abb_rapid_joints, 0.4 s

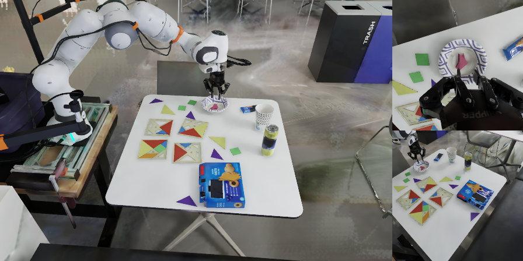R joints 6 44 21 -88 -18 129 140, 652 274 85, 0 1 -100, 95 -30 -1, 37. Camera 650 -979 920, -6 76 -65, 100 8 0
MoveAbsJ [5.7,43.7,20.8,-88.2,-18.1,129.3,139.9], vmax, fine, tool0;
g_MoveTo 36.8;

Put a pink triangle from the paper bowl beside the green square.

MoveAbsJ [7.2,44.2,19.5,-86.9,-17.7,128.8,140.7], vmax, fine, tool0;
g_MoveTo 37.1;
